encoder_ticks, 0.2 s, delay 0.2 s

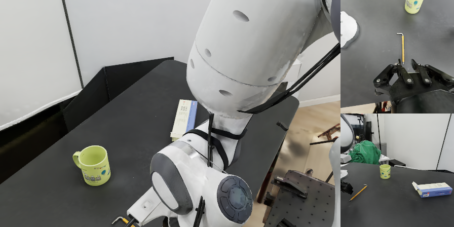R joints 41 12 -26 -153 -150 169 -8, 365 82 69, 48 -6 -88, -11 -99 1, 40. Camera 147 381 751, 42 -66 -63, -85 -53 0
2510,2181,1747,302,337,3965,1959,40

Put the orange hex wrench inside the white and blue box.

2453,2186,1802,299,313,3957,1979,40
